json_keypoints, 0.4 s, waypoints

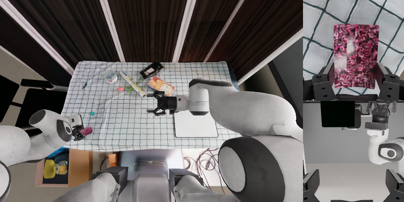R 444 5 243, -3 100 0, -100 -3 0, 83. L 301 438 50, -4 -6 -100, -88 -46 6, 51. Camera 186 -22 865, 40 1 -92, 3 -100 0
{"right": {"points": [447.3, -115.2, 243.0, 495.2, 6.3, 242.9, 392.6, 3.3, 243.2]}, "left": {"points": [305.2, 445.3, 169.7, 269.5, 421.3, 52.2, 332.1, 454.1, 47.8]}}

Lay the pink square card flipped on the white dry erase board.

{"right": {"points": [447.0, -115.2, 243.9, 495.2, 6.1, 243.3, 392.5, 3.5, 242.8]}, "left": {"points": [328.2, 411.3, 254.0, 314.5, 360.2, 145.1, 344.4, 370.8, 141.1]}}
